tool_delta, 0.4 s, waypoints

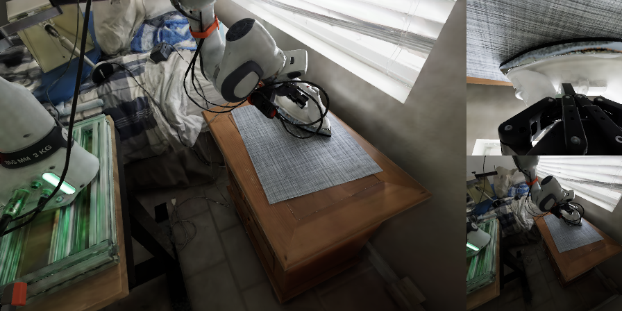R 165 462 619, 51 82 26, -47 1 88, 0. Camera 815, -9 74 67, 99 12 0

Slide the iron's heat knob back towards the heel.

R497505516499501500499
